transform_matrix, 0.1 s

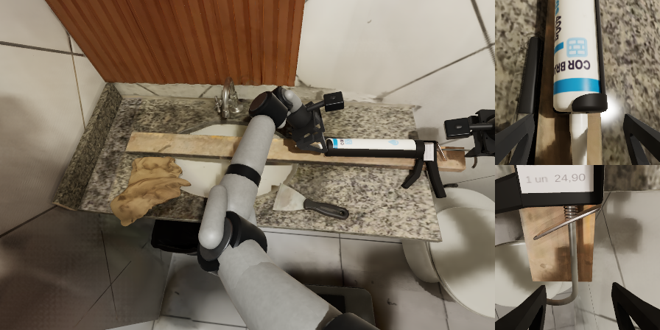R 558 -238 78, 18 0 -98, 98 -3 18, 53. L 569 126 76, -17 -66 -73, -98 2 21, 72. Base. Camera 189 263 671, 44 9 -89, 6 -100 -7
right matrix: 0.026 0.984 0.176 0.558 1.000 -0.026 -0.004 -0.238 0.001 0.176 -0.984 0.078; gripper: 0.053
left matrix: 0.121 -0.978 -0.171 0.569 -0.747 0.023 -0.664 0.126 0.653 0.208 -0.728 0.076; gripper: 0.072
base: 0.000 0.000 0.000

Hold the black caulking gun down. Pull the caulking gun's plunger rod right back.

right matrix: 0.025 0.984 0.175 0.559 1.000 -0.025 -0.002 -0.238 0.003 0.175 -0.984 0.072; gripper: 0.054
left matrix: 0.132 -0.974 -0.182 0.564 -0.744 0.024 -0.668 0.119 0.655 0.223 -0.722 0.064
